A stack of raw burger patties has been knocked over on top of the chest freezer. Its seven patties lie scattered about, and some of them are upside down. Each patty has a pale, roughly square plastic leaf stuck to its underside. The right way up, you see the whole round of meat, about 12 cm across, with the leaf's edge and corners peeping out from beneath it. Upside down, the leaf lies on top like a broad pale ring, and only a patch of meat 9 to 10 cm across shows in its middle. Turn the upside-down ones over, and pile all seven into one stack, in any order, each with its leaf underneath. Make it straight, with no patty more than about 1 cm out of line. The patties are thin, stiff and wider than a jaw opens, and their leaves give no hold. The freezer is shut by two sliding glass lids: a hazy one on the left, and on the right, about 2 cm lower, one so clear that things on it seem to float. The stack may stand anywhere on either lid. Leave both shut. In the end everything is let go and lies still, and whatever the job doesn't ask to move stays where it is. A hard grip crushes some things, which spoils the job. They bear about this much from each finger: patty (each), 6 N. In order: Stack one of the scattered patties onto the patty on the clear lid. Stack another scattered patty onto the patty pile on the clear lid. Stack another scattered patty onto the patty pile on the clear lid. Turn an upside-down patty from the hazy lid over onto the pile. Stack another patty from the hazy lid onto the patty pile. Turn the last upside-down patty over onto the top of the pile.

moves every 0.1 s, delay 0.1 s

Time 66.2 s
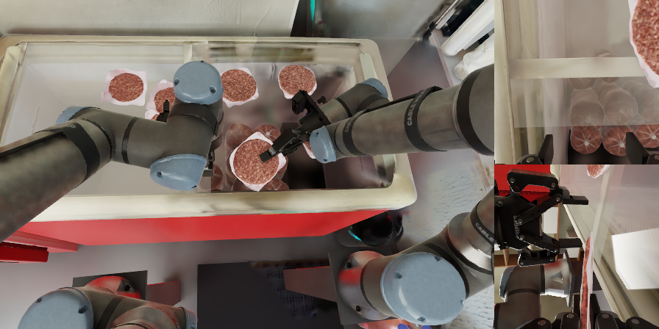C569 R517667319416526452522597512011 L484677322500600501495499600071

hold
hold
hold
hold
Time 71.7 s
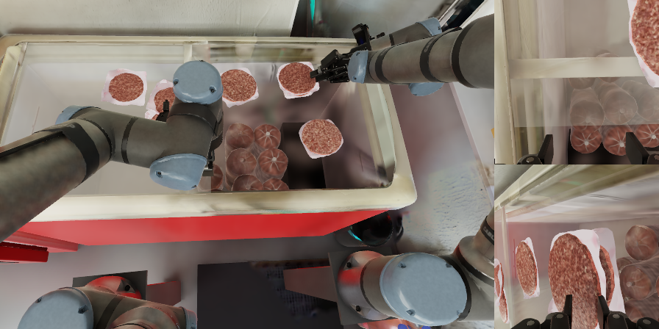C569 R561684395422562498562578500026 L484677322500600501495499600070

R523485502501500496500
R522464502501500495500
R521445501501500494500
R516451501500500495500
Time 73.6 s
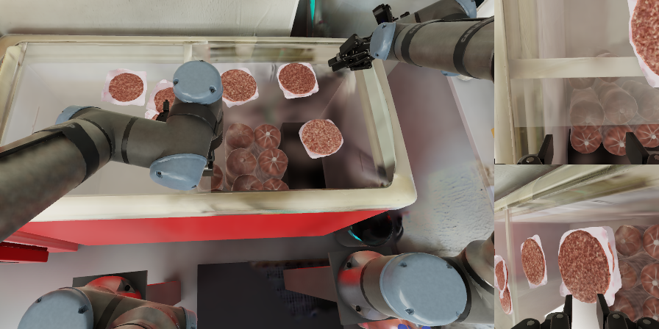C569 R570670392426567498567574502026 L484677322500600501495499600070

R534516378499488501500
R527514396499490501500
R526514380499488503500
R521514371499488504500
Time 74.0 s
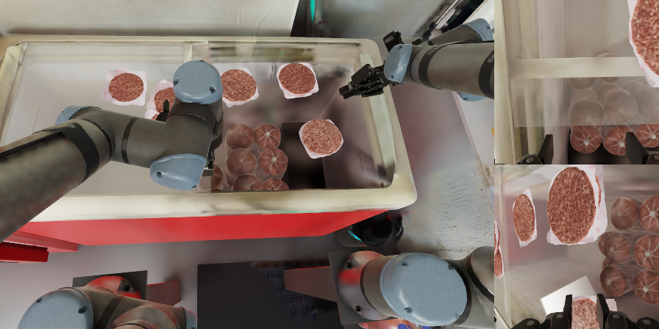C569 R577673367426567491566575507026 L484677322500600501495499600070

R516511396499490504500
R512510391499490505500
R508508399499491505500
R505507414499492504500
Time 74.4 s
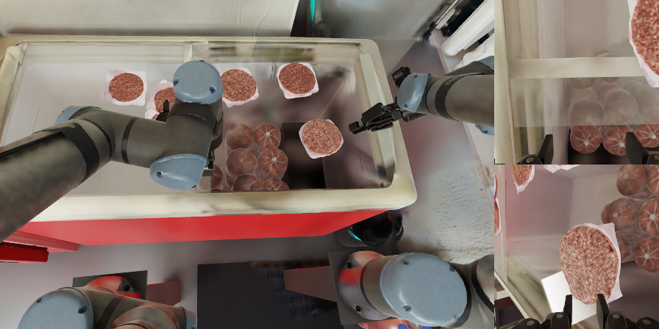C569 R581676340425564484563577513026 L484677322500600501495499600070

R503505438499494503500
R501503461500496502500
R500502479
R500501489
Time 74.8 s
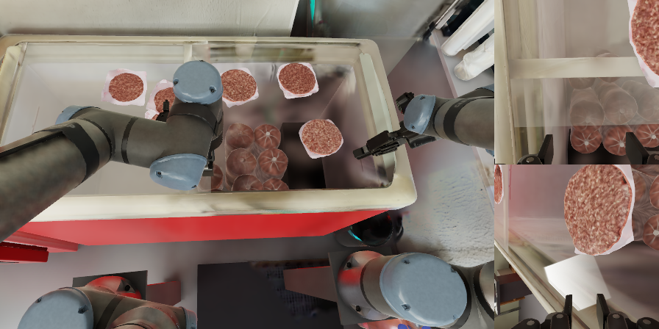C569 R582677326424562480560579516026 L484677322500600501495499600070

R500501494
R500500496
R500500498
hold
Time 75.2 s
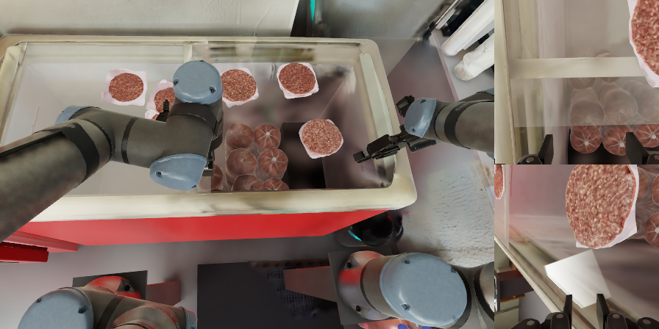C569 R582677325424562480560579516026 L484677322500600501495499600070

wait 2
L503499503
L510497511499501500500
L523493523498502500500
L539489537497503499500
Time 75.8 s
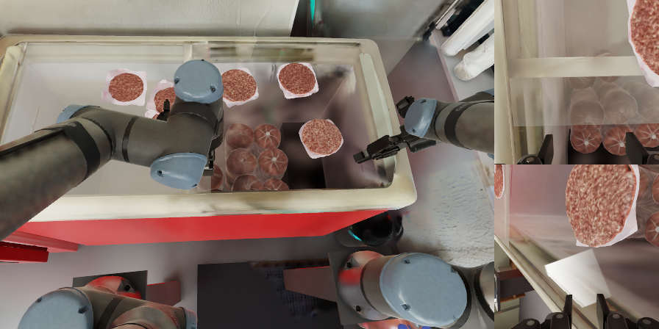C569 R582677324424562480560579516026 L485677324500600501495499600070

L557487550496503499500
L574486559495504499500
L591487564494504499500
L605489564493504499500
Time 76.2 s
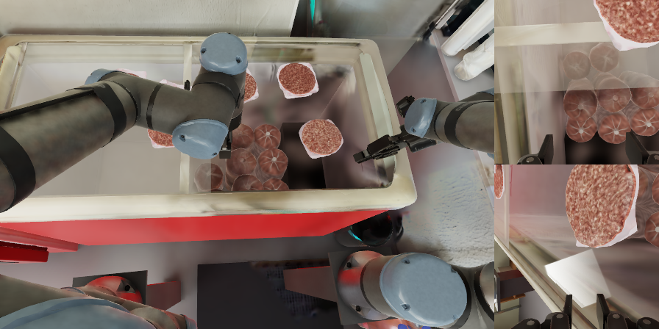C569 R582677325424562480560579516026 L499674336501600497498503600070

L617493559492505499500
L593496543494504500500
L597500535493504500500
L599504528493504501500
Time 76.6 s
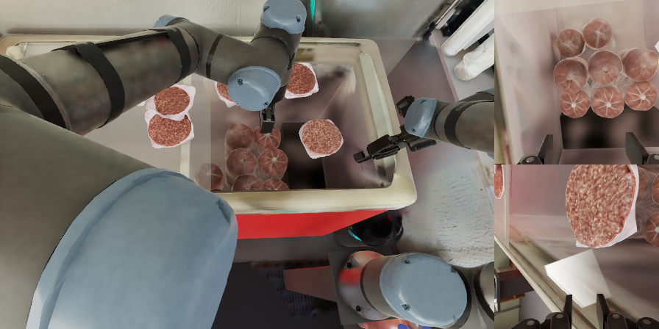C569 R582677325424562480560579516026 L524672349501600491502509600070

L605507522493504501500
L606509515493503501500
L599511508494503501500
L584511502495503501500
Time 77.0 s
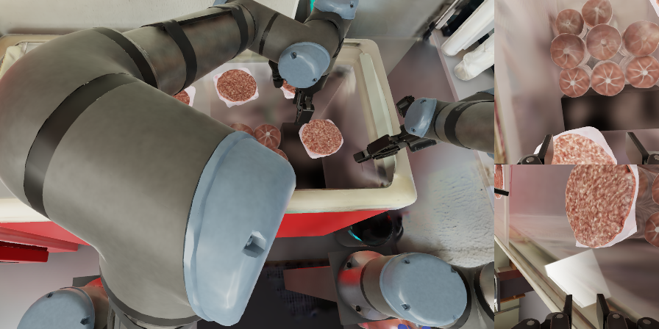C569 R582677325424562480560579516026 L549674354500599486505514599070

L563509499496502501500
L541507498
L524504498
L513502499
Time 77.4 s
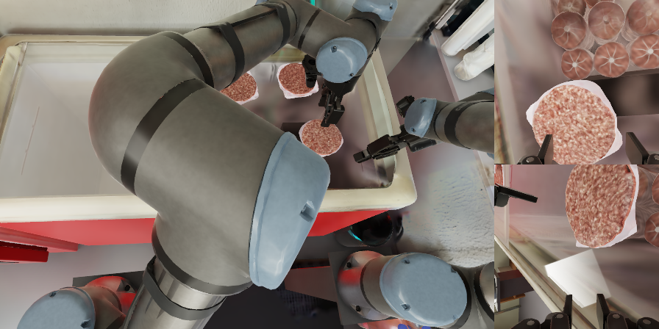C569 R582677325424562480560579516026 L563676354499598483506517598070

L507501499
L504501500
L502501500
hold
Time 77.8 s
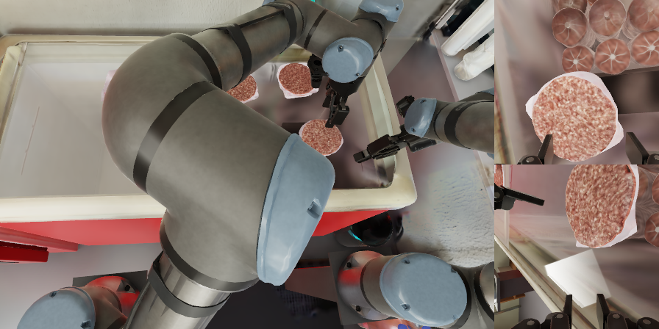C569 R582677325424562480560579516026 L565676354499598482506518598070

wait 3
L500513501
L500537504
L501550504
L500544504
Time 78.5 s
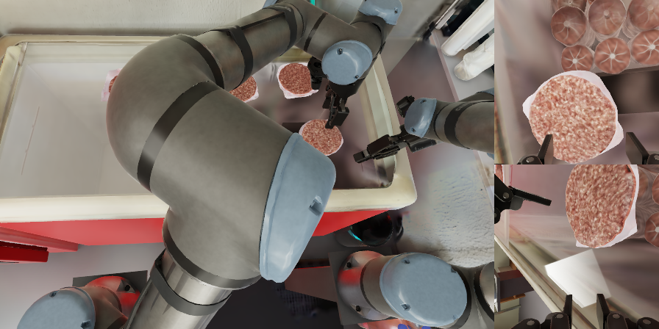C569 R582677325424562480560579516026 L565681355499598482506518598070

L500532503
L499518502
L499509501
L499505501
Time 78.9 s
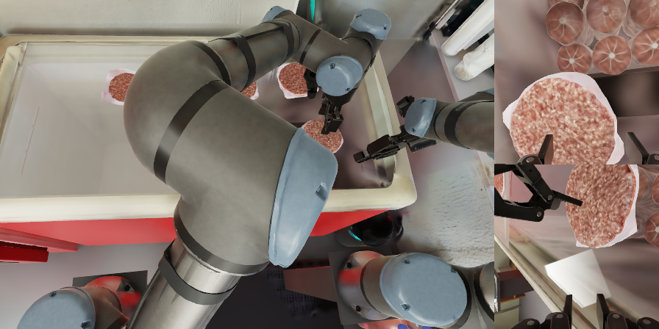C569 R582677325424562480560579516026 L565688355499598482506518598070

L499503501
L499501501
hold
hold
